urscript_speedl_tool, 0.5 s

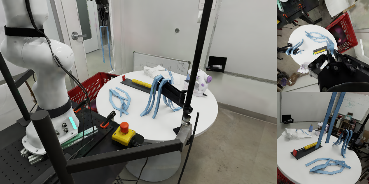R -216 188 1092, -1 100 -2, -55 1 84, 19. Camera 687, 0 54 84, 100 0 0

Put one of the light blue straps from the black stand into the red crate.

speedl(in_tool([0.069, 0.249, 0.146, 0.01, -0.01, -0.02]), a=5)
rq_move(255)
